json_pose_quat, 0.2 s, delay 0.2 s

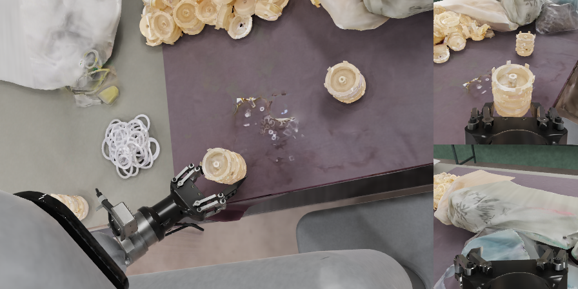R 293 -454 224, 75 29 -59, 35 -94 -2, 88. L 268 166 47, 48 -67 -57, -81 -59 1, 58. Camera 79 -221 848, 26 44 -86, -12 -87 -48
{"right": {"position": [0.293, -0.454, 0.224], "rotation": [0.089, -0.877, -0.156, -0.445], "gripper": 0.088}, "left": {"position": [0.268, 0.166, 0.047], "rotation": [0.213, 0.790, -0.400, 0.413], "gripper": 0.058}}

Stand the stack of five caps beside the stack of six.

{"left": {"position": [0.267, 0.192, 0.044], "rotation": [0.192, 0.807, -0.367, 0.421], "gripper": 0.054}}
